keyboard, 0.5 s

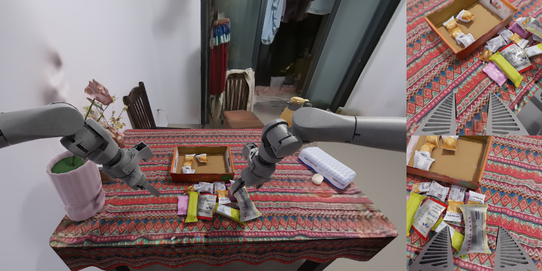R 174 568 429, -8 97 25, 96 1 26, 103. L -204 547 416, 23 94 27, 76 0 -65, 70. Base. Camera 677, 0 57 82, 100 0 0

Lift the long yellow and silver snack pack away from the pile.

R> a1 f51
